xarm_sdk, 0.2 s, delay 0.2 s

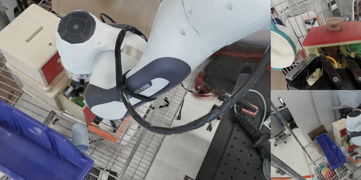R 702 49 63, 17 -13 -98, 25 96 -9, 31. Camera 356 389 864, 25 -43 -87, -87 -49 0
arm.set_servo_cartesian([701.8, 48.6, 63.2, -175.0, 11.5, 166.3])
arm.set_gripper_position(301)

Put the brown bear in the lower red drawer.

arm.set_servo_cartesian([708.6, 50.5, 62.6, -175.1, 11.6, 165.9])
arm.set_gripper_position(420)
